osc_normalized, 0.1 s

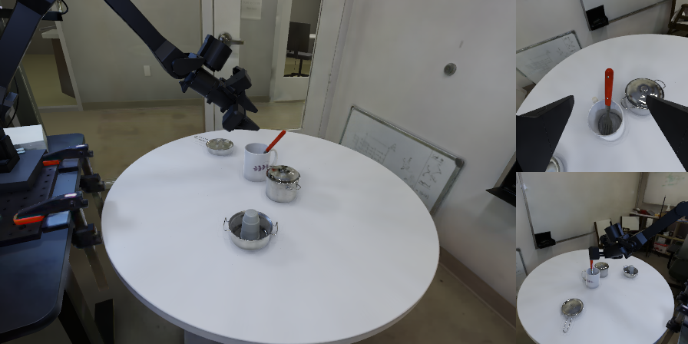R 571 46 201, 82 -12 -56, -27 -94 -20, 86. Camera 313 -634 465, 33 79 -51, 94 -34 7

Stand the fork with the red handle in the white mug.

[-0.056, 0.005, 0.060, 0.000, 0.000, 0.000, -1.00]
